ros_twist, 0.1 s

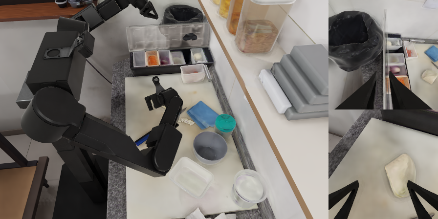R 320 145 82, -26 62 -74, 92 38 0, 100. L 360 575 292, 74 -9 -67, -2 -99 11, 25. Camera 266 -625 922, 7 64 -77, 99 -12 0

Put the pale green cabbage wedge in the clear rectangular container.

right_twist: {linear: {x: 0.115, y: 0.001, z: 0.002}, angular: {x: 0.00, y: -0.01, z: 0.06}}
right_gripper: {position: 0.099}
left_twist: {linear: {x: 0.003, y: 0.002, z: 0.011}, angular: {x: 0.00, y: 0.00, z: 0.00}}
left_gripper: {position: 0.026}
